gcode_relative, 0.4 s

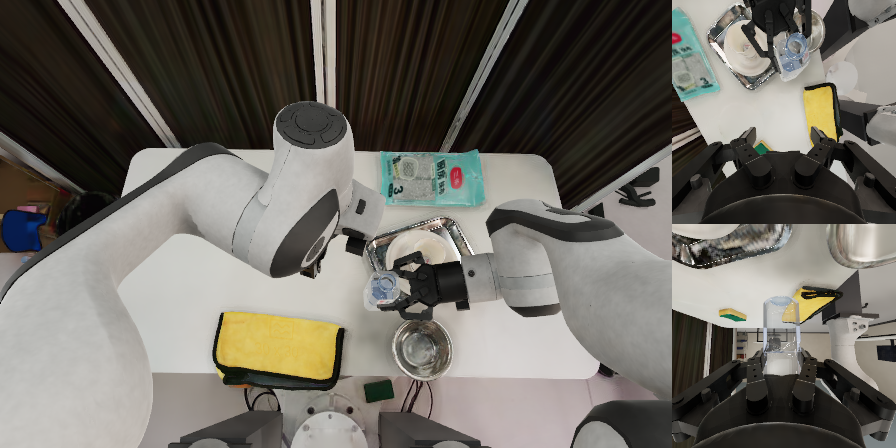R 351 -103 170, -7 94 -34, -100 -8 0, 48. L 407 16 280, -3 -1 -100, -95 31 3, 85. Camera 189 -5 896, 39 0 -92, 1 -100 1

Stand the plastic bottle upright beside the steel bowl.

T1 G91 G1 X-18.4 Y-51.9 Z0.6 A0.0 B0.0 C0.0 S7.9
T2 G91 G1 X28.2 Y34.2 Z-23.8 A0.2 B0.1 C6.0 S85.0
